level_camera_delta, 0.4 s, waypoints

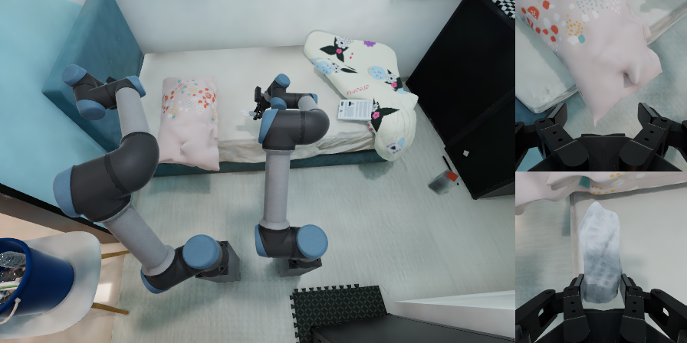R -26 1075 936, -49 87 1, 3 1 100, 41. L -580 827 729, 22 95 22, 84 -7 -54, 85. Camera 1231, -1 89 46, 100 1 0

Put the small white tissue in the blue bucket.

R500500500500500500460 L671575630508547495501
